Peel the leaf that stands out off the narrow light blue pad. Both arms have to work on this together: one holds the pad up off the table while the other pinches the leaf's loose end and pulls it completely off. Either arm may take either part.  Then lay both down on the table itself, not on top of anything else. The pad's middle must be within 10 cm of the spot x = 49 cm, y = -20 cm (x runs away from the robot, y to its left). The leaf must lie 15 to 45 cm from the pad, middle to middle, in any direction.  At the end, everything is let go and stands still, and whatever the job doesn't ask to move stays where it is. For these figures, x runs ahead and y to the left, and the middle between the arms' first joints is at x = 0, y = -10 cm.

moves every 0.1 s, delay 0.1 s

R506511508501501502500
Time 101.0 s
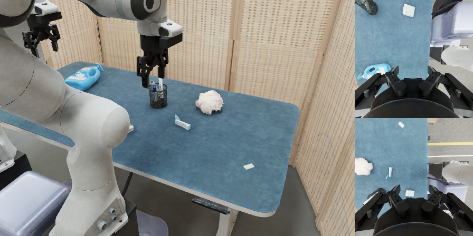C533 R479602456498600496451495413085e424513355 L370600515499600498454498411085e314514412

R513522516502502503500
R512522516502502504500
R516531519501503505500
R519535523501503506500
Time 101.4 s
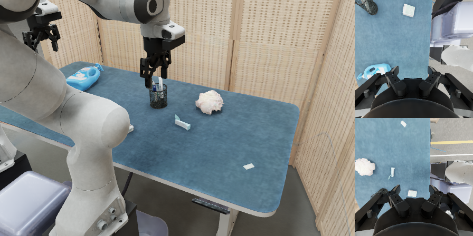C533 R482605459498600498450498413085e426512358 L370600515499600498454498411085e314514412

R521537526502503507500
R524538528502503507500
R526538530502502507500
R527536530501502507500
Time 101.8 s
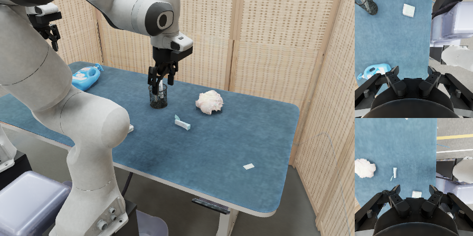C533 R487614465494600502447498415085e433508369 L370600515499600498454498411085e314514412

R527536531501502507477
R528537532502502506477
R527537531502502506479
R526538531502502506495
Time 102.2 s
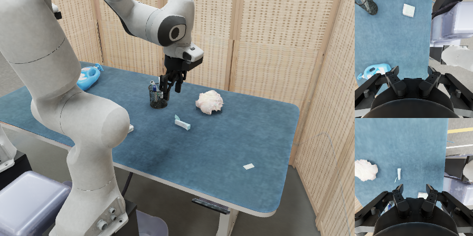C533 R494623473489599505445498416065e442506383 L370600515499600498454498411085e314514412

R526539531502502506500
R525538531502502505500
R524540531502502505500
R522541530502502505500
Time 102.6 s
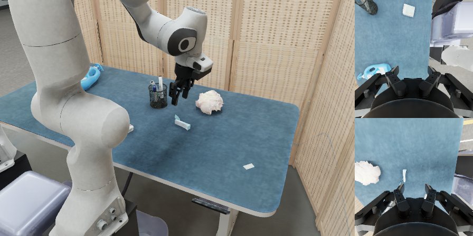C533 R501633481484598508443497418062e450507397 L370600515499600498454498411085e314514412

R520540528502502504500
R516532521501501503500
R512530517501501503500
R509526513501501503500
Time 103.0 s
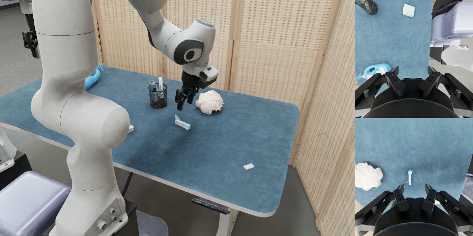C533 R505643488481598510441497419062e457510408 L370600515499600498454498411085e314514412

R507524511
R506522509
R505520508502500502500
R504517508
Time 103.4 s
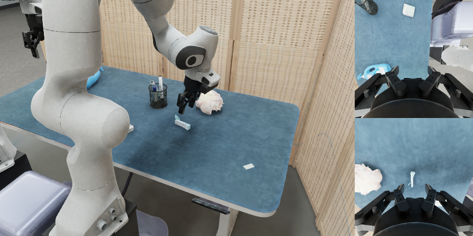C533 R507648490479597510440496420062e460513414 L370600515499600498454498411085e314514412

R503516508
R504515508
R503515508501501501500
R503515507
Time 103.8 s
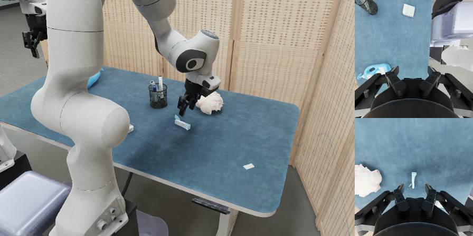C533 R507651491478597511440496420062e461514417 L370600515499600498454498411085e314514412

R503512506
R502510505
R502508504
R502507504
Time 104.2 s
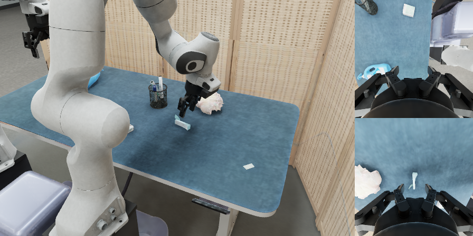C533 R507653492478597511439496421062e462515418 L370600515499600498454498411085e314514412

R502506503
R502506503
R502506503
R502505502
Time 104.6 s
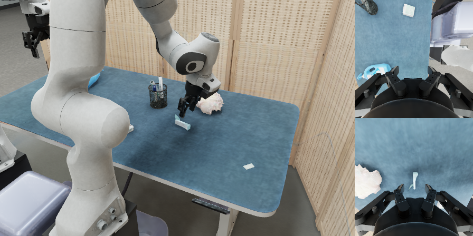C533 R508654492478597512439496421062e463516419 L370600515499600498454498411085e314514412

R501503501
hold
hold
R499498500
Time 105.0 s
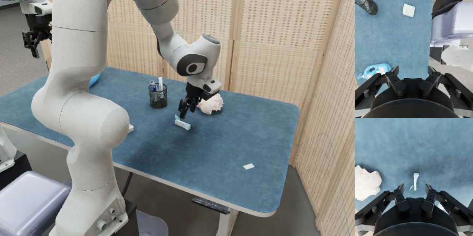C533 R508655493478597512439496421062e464516420 L370600515499600498454498411085e314514412

R499498500
R499498499
R499498499
R499498499
R499498499
R499498499
R499498499
R499498499
R499498499
R499498499
R499498499
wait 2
R499500498
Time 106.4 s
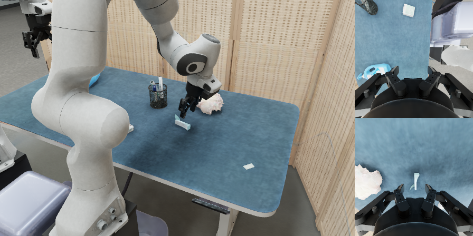C533 R508655493478597512439496421062e463516420 L370600515499600498454498411085e314514412

R499501498
R499501498
R495511499
R491521501
R490529503
R492534505
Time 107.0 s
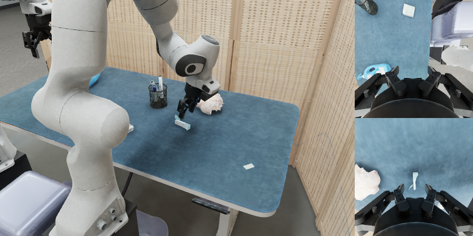C533 R506656493477597513439496421062e464517420 L370600515499600498454498411085e314514412

R496533506
R499529506
R502522506
R503517506
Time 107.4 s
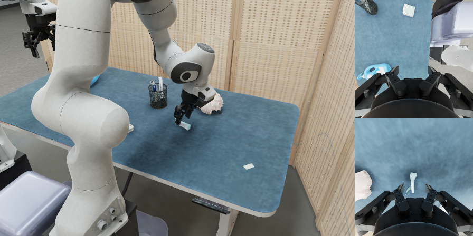C533 R503663493477597512439495421062e465519424 L370600515499600498454498411085e314514412

R504512507
R504509507
R505508507
R505508507
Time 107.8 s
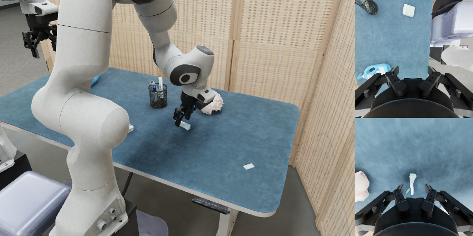C533 R503665493477597512439495421062e465520425 L370600515499600498454498411085e314514412

R505508507
R505508507
R504508507501500500460
R503506506501500500460
R503504504500500500460
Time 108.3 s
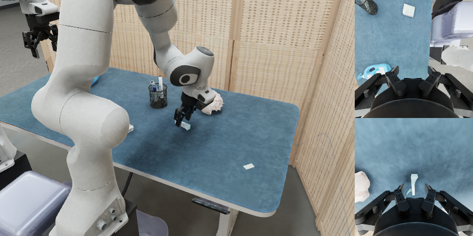C533 R504666494478597513439496421052e466520426 L370600515499600498454498411085e314514412

R502502502500500500460
R501499500500500500472
R500498499500500500481
R499498498500500500490
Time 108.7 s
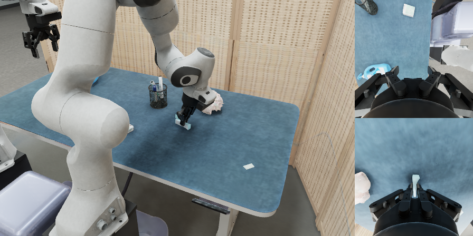C533 R504667495478597513439496421010e467522427 L370600515499600498454498411085e314514412

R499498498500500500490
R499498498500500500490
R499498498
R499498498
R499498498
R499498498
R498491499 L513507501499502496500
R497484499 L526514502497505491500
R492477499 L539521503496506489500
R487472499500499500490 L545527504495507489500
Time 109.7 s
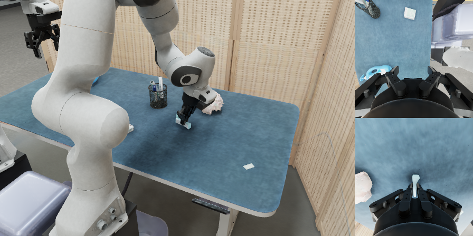C533 R505666496478597514439497421010e466521426 L373600515504600498452500412085e314514414

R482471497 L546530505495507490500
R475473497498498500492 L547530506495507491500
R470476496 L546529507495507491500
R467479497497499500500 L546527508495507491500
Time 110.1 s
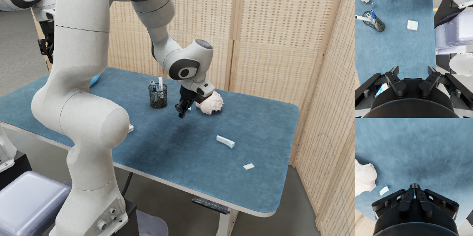C533 R502659497478596515441499419001e463517422 L386607516514599495447503415085e316510422

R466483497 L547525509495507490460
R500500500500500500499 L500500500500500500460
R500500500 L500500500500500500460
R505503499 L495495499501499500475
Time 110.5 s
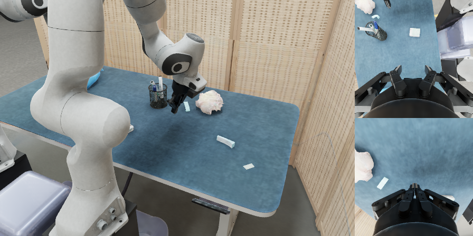C533 R495655498477596515442499418001e460515419 L396613516520598491444504418061e319507431

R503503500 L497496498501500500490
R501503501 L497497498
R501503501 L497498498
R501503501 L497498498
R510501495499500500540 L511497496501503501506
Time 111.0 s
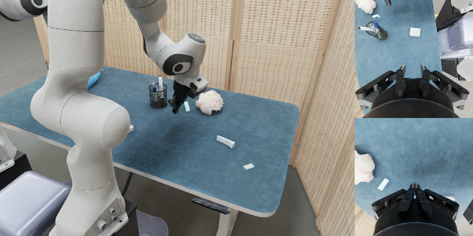C533 R496655498478596515442499419001e460515419 L395612517520598492444505417044e319508431

R518499489499501500540 L526497495502506501506
R518499490499501500540 L527498495502506501506
R523497486499500500540 L537500497502507502500
R525496483499500501533 L543503500501506502500
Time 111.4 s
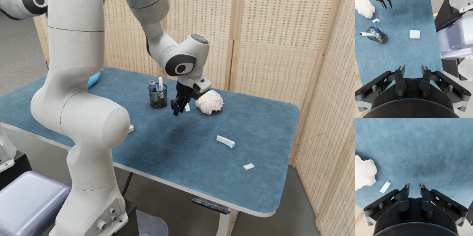C533 R500655496479596516441500420035e461515419 L400611515520598493440506421050e319507431

R528494480499500501520 L550506502501506502500
R523494483499500501507 L544508504500504502500
R524493483 L546511505499504503500
R524492483 L548511505499505503500
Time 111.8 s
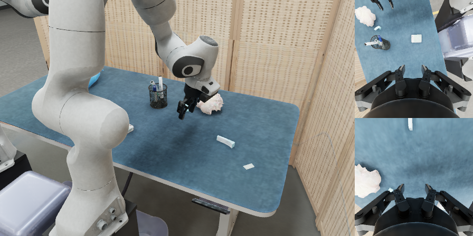C533 R508655491479596516439500421062e463515417 L411610513518598494434508425050e323506435

R527491481498499501500 L553511506500506502500
R523492483 L545510506500504502500
R524492482 L546512506500504502500
R525493481498499501500 L548512507500505503500
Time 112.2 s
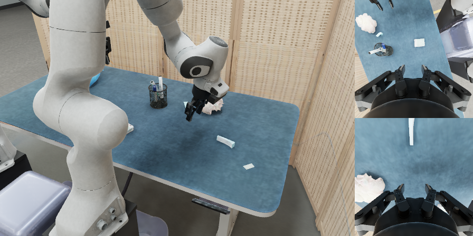C533 R515654486479596516438500421062e464515416 L423610513517598494430508429050e331506441

R528493480 L552513508501506503500
R523494483 L545512507501505503500
R525495482497499501500 L546514508501505503500
R526497482497499501500 L548515509501505503500
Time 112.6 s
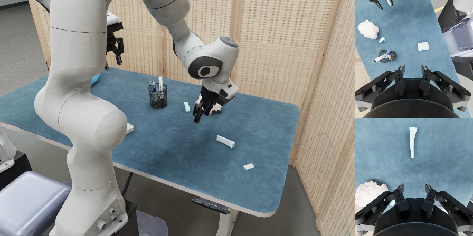C533 R522652481479596517438500422062e466515414 L435611513516599494426508434050e339506448

R529498480497499501500 L552516510501505502500
R524500483497499502500 L545515509501504502500
R526501482497499502500 L547517509501505502500
R527502482497499501500 L548518510501505502500
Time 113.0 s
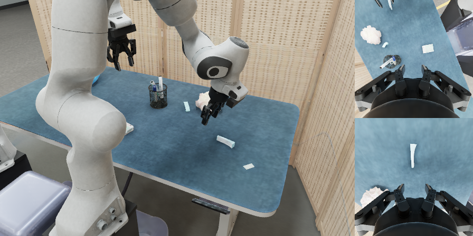C533 R530651476479596516437499422062e468515414 L447613514514599495422508438050e347508454

R531502480 L553519510501506502500
R525502483 L545517509500504502500
R525502483497499501500 L546520510500504502500
R525503483497500502500 L547521510500505503500
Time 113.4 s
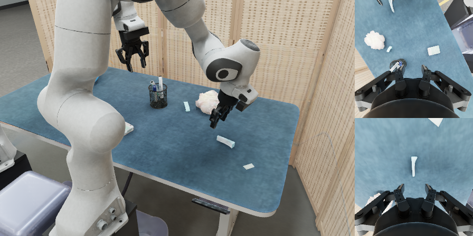C533 R537652471479597516436499423062e471517414 L459615515513599496418509443050e355511460

R528503481497500502500 L550523511501506503500
R524503484497499502500 L543520508500505503500
R521503486497499501500 L544523509500505503500
R518504488497499501500 L544525510500505504500
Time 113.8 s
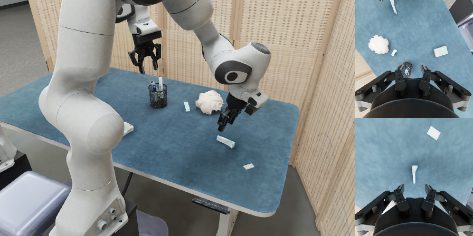C533 R544653466479596516435499424062e475518414 L470619517513599497415509448050e364516466

R516504488497499501500 L548527511501506504500
R513503490497499501500 L541524509500504503500
R509501492498498502500 L542528510500504503500
R505500494498498502500 L542531511500505503500
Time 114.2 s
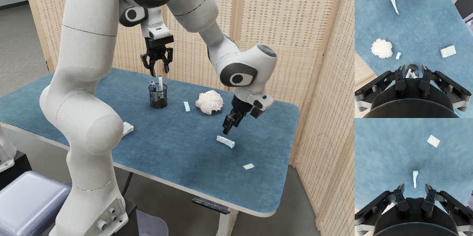C533 R548654464480597516434498425062e477519414 L481623519511599497412508454050e373523471

R503499496498498502500 L544534512501506503500
R502499497 L538530511501505503500
R502499497 L537535511501506503500
R503499497 L536538511501506503500
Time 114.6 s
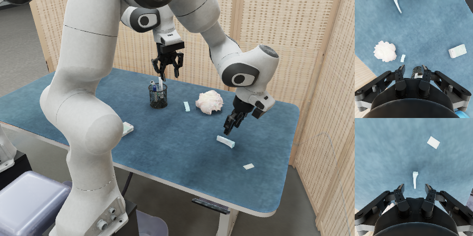C533 R549654463478596515435497424062e477520415 L492630521509600498410508458050e381531476

R502500497 L538542513501507503500
R501500498 L531537511501507502500
L528540511501507502500
L523540510501507502500
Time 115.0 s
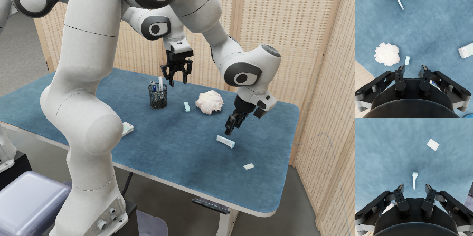C533 R549654462478596514436496423062e478520415 L500638523508600499408507463050e389541479

L519538509501507503500
L517535508501507503500
L514530507502506502500
L512526506502506502500
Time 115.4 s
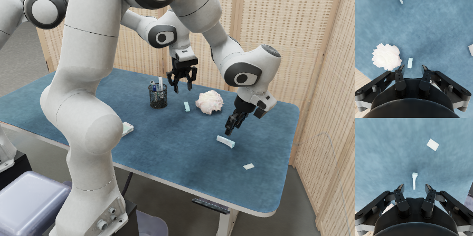C533 R549654462477596514436496423062e478520415 L505646525507600499406506467050e394550481

L509523505502505502500
L507521504501505502500
L505521504501505502500
L504521504501506502500
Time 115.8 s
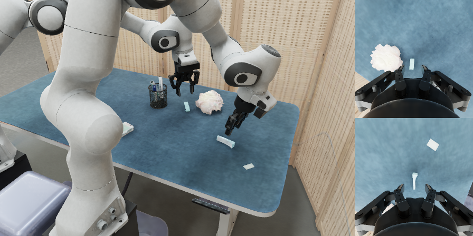C533 R549654462477596514436496423062e478520415 L507650526507600500405506471050e396554481

L504521504501506502500
L504520503501505502500
L504518502501504502500
L503515502501503502500
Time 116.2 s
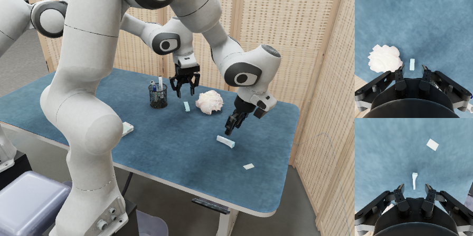C533 R549654462477596514436496423062e478520415 L507653526506600500404506474050e397556481

L503513502501502502500
L502512502
L501511502
L501512502
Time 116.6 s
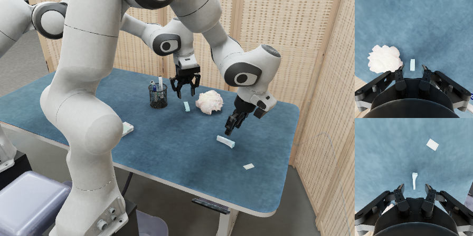C533 R549654462477596514436496424062e478520415 L508653526506600501403506475050e398557481

L502511501
L502508501
L502504501
hold
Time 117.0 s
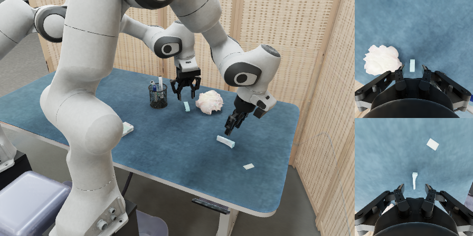C533 R549654462477596514436496423062e478520415 L508656526504600501403505476050e399560481

L500497501
L499497500
L498498499
L498499499
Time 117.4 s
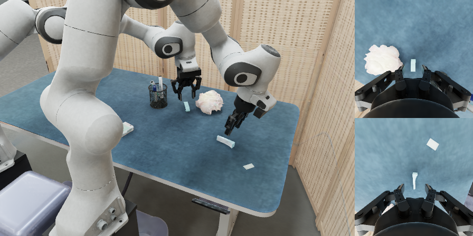C533 R549654462477596514436496423062e478520415 L509656527505600501403505476050e399561481

L498499499
L498499499
L498499499
L498499499
L498499499
L498499499
L498499499
L498499499
L498499499
L498499499
L498499499
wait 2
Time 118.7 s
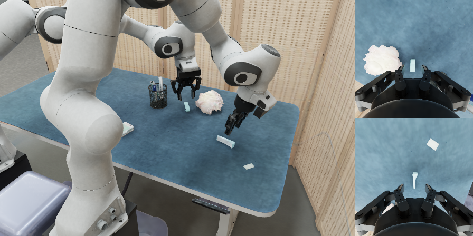C533 R549654462478596514436496423062e478520415 L508656526504600501403504476050e399560481

hold
hold
hold
hold
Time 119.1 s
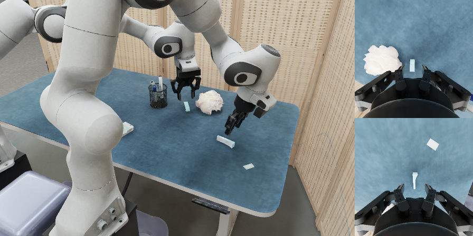C533 R549654462478596514436496423062e478520415 L508656526504600501403504476050e399560481

R499504500 L502510501500500500490
R498508501 L503519502500499501490
R497514503 L505523502499499501491
R496520506 L506526503499498501500
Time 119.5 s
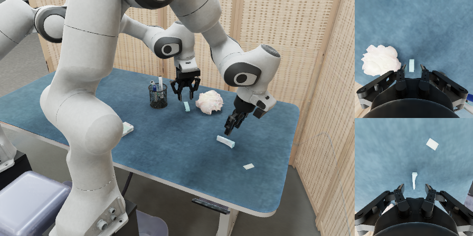C533 R549654462477596513436495423062e478520415 L507657526503600501403503476040e399560481

R496525508 L509521503
R497529509 L510514503
R498531510501500499500 L511508503
R499531510 L510505503
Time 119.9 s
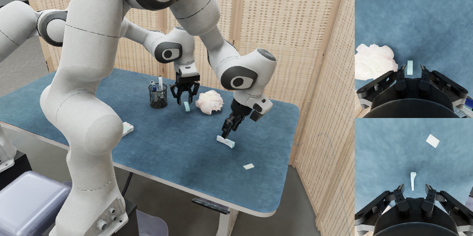C533 R546658463477597512437495423062e479521416 L506662527502600500403502476040e400563482

R501524509 L510504502
R502520508 L509509501
R503516507 L508512501
R503513508 L508511502
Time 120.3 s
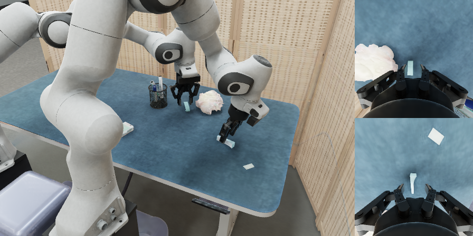C533 R545664463477597511436494423062e480523418 L507664526501600500403501476040e400565482

R503512508 L508508504
R503512507503499499500 L508504505
R503512507 L509503505
R503512507 L509502505502499498500
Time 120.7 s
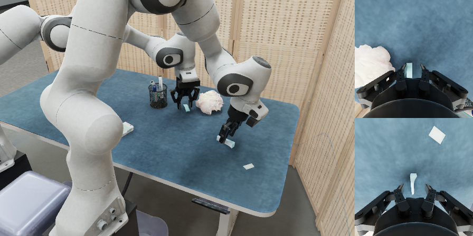C533 R545665464477597511436494423062e481524419 L506668526500600499403500476040e401568482

R503512506 L509502505502499498500
R504511506 L510500505502499497500
R504510506 L510498505502499497500
R504510506 L510496506502499497500
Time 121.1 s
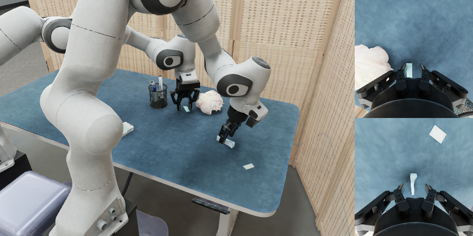C533 R545665464478597511436494423062e481524419 L506670526500600499403499476040e401569482

R504509506503499500500 L509495506502499497500
R503509505 L509495506502499497500
R503507504 L509495505502499497500
R504503503501500500460 L508496504502499498460
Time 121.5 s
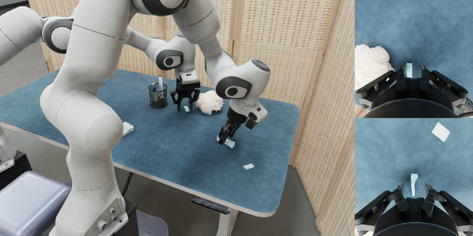C533 R545667464478597513437495423062e482525420 L507670526501600499403501476040e401569482

R504500503501500500460 L505498503501499499460
R503498502500500500460 L503500501501499499461
R502498501500500500460 L501501501500500500476
R500498499500500500472 L500501500500500500484
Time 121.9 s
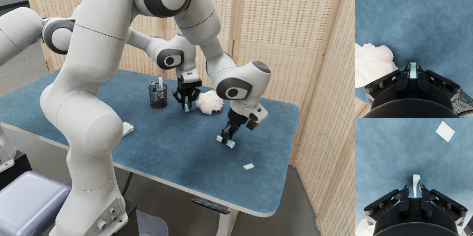C533 R546668466478597513437496423023e482526421 L508669527503600500403503475016e402570482

R499499498500500500482 L499500501500500500484
R499499498500500500490 L499500500500500500484
R498499498500500501490
R498499498500500500490
